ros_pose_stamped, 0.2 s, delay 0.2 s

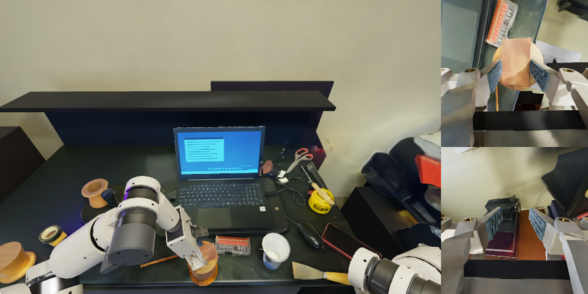R 213 -357 90, -20 -45 -87, 97 -24 -9, 44. L 409 48 112, 7 -26 -96, -96 -27 0, 44. Base. Camera 168 -1 676, 79 -2 -61, -2 -100 0
right_pose: {position: {x: 0.2130, y: -0.3566, z: 0.0903}, orientation: {x: 0.754, y: 0.605, z: -0.226, w: 0.119}}
right_gripper: {position: 0.0439}
left_pose: {position: {x: 0.4090, y: 0.0483, z: 0.1118}, orientation: {x: 0.788, y: -0.600, z: 0.110, w: 0.082}}
left_gripper: {position: 0.0442}
base: {forward: 0.0000, left: 0.0000, turn_left: 0.000}

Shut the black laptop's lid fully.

right_pose: {position: {x: 0.2128, y: -0.3568, z: 0.0904}, orientation: {x: 0.754, y: 0.604, z: -0.227, w: 0.119}}
right_gripper: {position: 0.0441}
left_pose: {position: {x: 0.4090, y: 0.0482, z: 0.1118}, orientation: {x: 0.788, y: -0.601, z: 0.109, w: 0.082}}
left_gripper: {position: 0.0580}
